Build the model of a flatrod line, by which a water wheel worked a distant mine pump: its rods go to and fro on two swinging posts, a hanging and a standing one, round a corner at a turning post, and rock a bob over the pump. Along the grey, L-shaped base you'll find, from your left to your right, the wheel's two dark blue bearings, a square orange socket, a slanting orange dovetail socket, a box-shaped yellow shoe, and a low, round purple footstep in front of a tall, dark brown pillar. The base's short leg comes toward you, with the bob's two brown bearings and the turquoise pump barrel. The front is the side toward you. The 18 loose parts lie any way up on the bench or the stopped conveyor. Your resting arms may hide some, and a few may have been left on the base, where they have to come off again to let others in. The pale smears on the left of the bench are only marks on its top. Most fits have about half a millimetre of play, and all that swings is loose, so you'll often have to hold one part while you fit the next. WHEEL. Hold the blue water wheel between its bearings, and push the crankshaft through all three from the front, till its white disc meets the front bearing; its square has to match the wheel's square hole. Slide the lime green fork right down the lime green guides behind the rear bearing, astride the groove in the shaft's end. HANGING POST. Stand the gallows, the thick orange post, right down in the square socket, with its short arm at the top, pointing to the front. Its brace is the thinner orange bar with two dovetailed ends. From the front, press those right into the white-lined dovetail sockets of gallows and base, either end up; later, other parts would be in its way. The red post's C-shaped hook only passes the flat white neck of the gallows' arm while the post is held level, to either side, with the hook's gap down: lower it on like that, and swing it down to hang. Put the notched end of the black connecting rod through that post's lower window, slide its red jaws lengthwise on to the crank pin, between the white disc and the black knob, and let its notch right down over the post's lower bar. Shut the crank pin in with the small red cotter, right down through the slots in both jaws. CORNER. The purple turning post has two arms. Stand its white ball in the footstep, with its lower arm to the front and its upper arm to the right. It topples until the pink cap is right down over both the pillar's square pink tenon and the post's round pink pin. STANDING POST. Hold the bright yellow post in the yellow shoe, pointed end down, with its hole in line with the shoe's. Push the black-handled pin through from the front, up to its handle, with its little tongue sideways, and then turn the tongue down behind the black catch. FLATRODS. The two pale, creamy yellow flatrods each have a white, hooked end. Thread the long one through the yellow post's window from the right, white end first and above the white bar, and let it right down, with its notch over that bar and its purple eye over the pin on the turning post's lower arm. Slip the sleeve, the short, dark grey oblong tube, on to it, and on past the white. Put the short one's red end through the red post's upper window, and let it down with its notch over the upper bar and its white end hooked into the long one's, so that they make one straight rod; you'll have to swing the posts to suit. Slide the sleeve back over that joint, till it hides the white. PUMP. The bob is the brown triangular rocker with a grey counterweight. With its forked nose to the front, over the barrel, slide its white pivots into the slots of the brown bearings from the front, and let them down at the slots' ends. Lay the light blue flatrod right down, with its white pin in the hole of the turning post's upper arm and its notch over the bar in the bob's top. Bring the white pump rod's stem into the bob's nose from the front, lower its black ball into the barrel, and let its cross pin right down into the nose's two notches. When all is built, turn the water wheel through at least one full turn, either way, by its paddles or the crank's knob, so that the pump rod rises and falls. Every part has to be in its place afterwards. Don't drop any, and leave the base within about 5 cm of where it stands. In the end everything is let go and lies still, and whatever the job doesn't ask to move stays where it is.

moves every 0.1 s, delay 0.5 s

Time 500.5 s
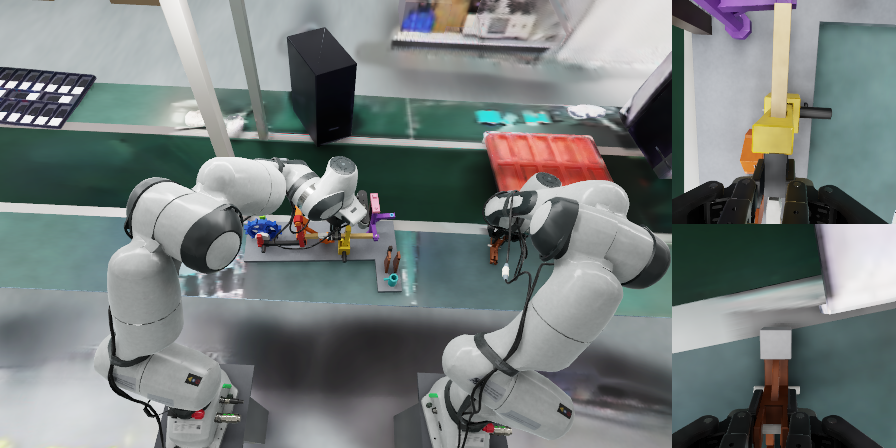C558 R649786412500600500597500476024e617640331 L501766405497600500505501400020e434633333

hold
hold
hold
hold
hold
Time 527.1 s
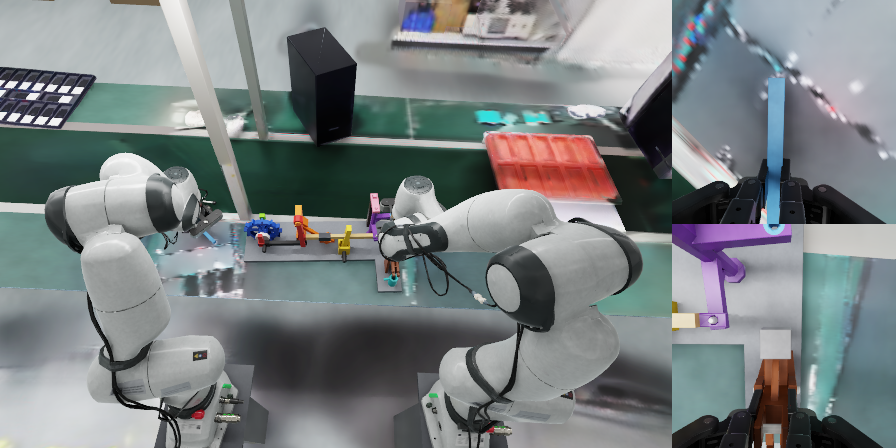C558 R551765389501600501600499504024e583620307 L380791424489599509434500425013e401639343

R500500500500500500522
R500500500500500500522
R500500500500500500522
R499500500500500500514
R497499500
R497499500
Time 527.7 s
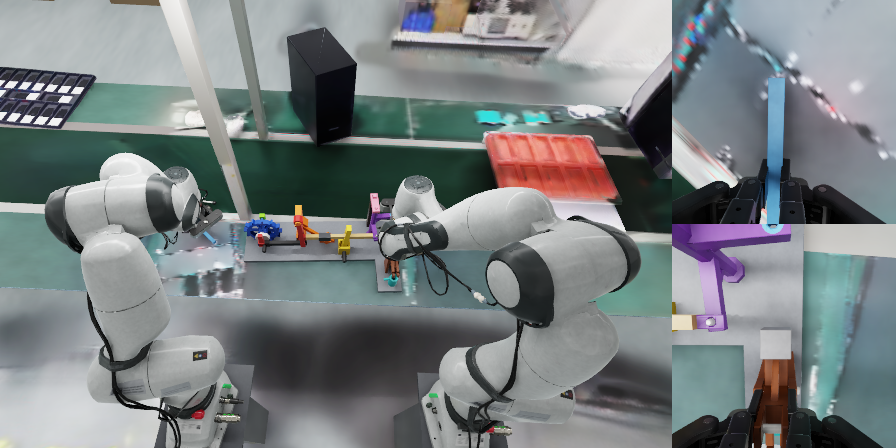C558 R551766389500600500600500503024e583620308 L380791424489599509434500425013e401639343

R497499499
R497499499
R497499499
R498499499
hold
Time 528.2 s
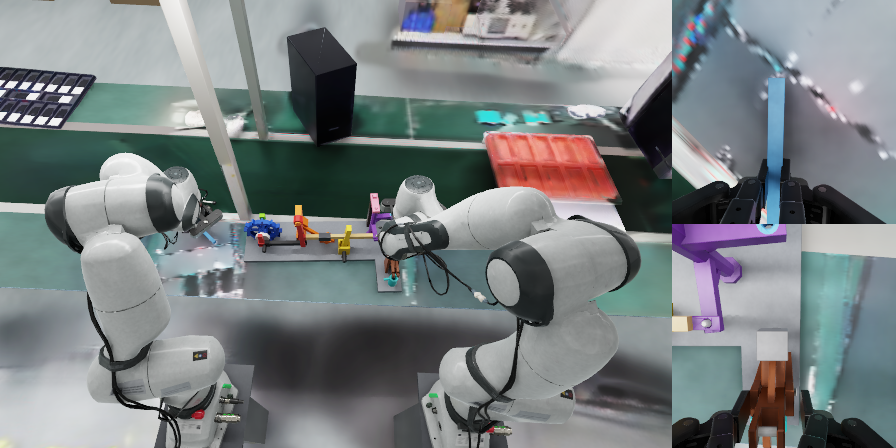C558 R552766390500600500600500503046e583620309 L380791424489599509434500425013e401639343

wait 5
R500496499 L499490500
R500492499 L499480500
R500487499 L509461492
R501481499 L519443482
R502469497 L535426472
R504458495499502500500 L547417461
R509444495494510503500 L559416455500500500490
